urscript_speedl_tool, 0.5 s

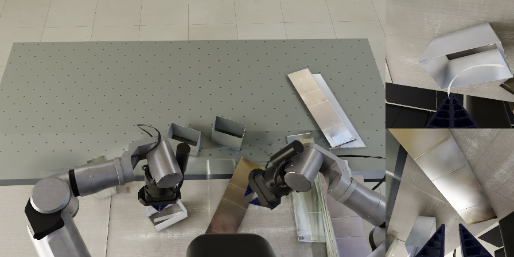R 175 1019 269, -33 95 0, 50 17 -85, 19. L -109 1017 237, -12 98 -16, 98 14 12, 1. Camera 1174, 0 89 46, 100 0 0

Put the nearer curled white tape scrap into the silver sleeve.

speedl(in_tool([0.000, 0.000, 0.000, 0.00, 0.00, 0.00]), a=5) # right
rq_move(206) # right
speedl(in_tool([0.012, 0.013, 0.122, 0.00, -0.01, 0.02]), a=5) # left
rq_move(255) # left
